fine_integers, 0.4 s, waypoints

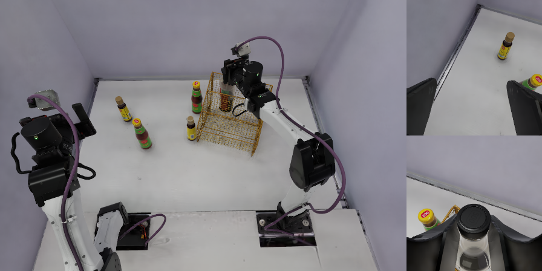R 518 -101 303, 93 36 -11, 37 -93 1, 30. L 222 392 377, 90 35 -27, 36 -93 0, 84. Camera -168 2 950, 51 -1 -86, -1 -100 0
51829,-10069,30306,-21330,-4127,-19202,2991,22168,39229,37680,-23030,-4305,-17368,8361

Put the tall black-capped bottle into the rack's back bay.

50940,-10476,28703,-20556,-4012,-19784,51,22168,39242,37670,-23027,-4277,-17353,8360
